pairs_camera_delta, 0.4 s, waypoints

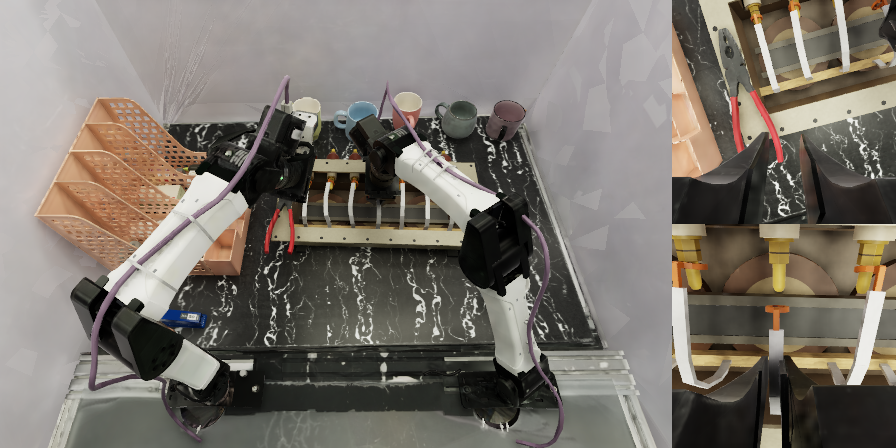R 104 -60 897, 3 15 99, 100 2 -4, 10. L -77 -71 739, 21 -15 97, 95 25 -17, 22. Camera 847, -2 -51 -86

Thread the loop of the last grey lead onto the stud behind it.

R: position x=+4 y=-1 z=+8 rotation rx=+0.5 ry=+0.8 rz=+0.3 grip=-10 | L: position x=+0 y=+0 z=+0 rotation rx=-0.1 ry=+0.2 rz=-0.6 grip=+1
